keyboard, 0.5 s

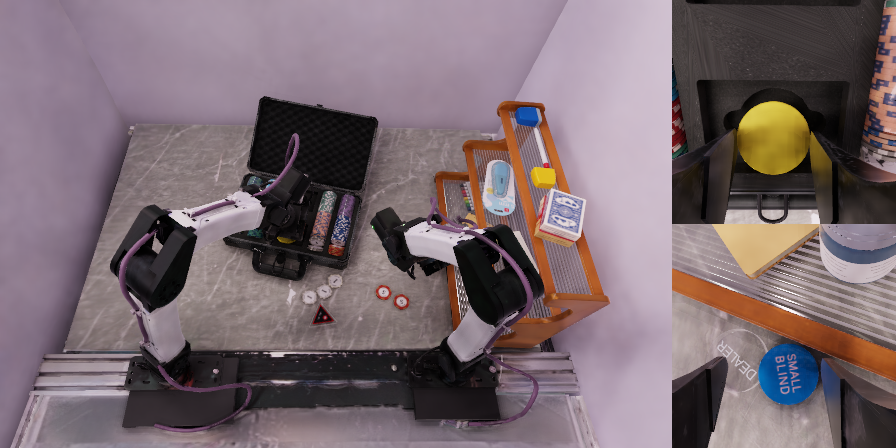R 299 893 484, 78 46 42, 37 20 -91, 64. L -84 891 519, 11 88 47, 98 -1 -21, 49. Camera 951, 4 85 52, 100 -4 0

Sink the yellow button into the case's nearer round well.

R> a1 L> w5 x11
